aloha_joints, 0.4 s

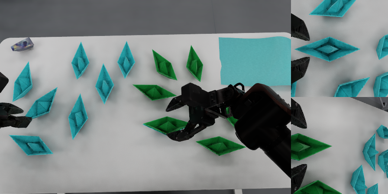R joints -31 -41 44 -102 -7 32 61, 420 -59 69, 0 67 -74, 100 -2 -2, 76. L joints -20 70 -26 -103 40 57 -31, 445 402 62, 32 -24 -92, -61 -79 0, 37. Camera 152 1 857, 42 1 -91, 1 -100 0
[-0.352, 1.230, -0.451, -1.804, 0.698, 0.996, -0.545, 0.39, -0.538, -0.720, 0.765, -1.787, -0.128, 0.556, 1.061, 0.80]

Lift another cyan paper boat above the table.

[-0.349, 1.179, -0.487, -1.750, 0.647, 0.954, -0.541, 0.31, -0.722, -0.552, 0.736, -1.639, -0.105, 0.767, 1.034, 0.72]
